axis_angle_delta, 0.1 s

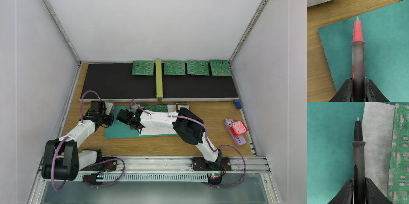R 240 91 43, 48 1 -88, 22 -97 11, 12. L 268 270 42, 53 -14 -84, -26 -97 -1, 12. Camera -164 7 950, 51 0 -86, 0 -100 0

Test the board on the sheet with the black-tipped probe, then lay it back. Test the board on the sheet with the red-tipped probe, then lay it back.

right position: 1.1 4.3 1.3; rotation: 0.77 -0.54 0.32 9.5; gripper: 0.0
left position: 0.5 0.0 0.5; rotation: -0.25 -0.92 -0.31 2.9; gripper: 0.0
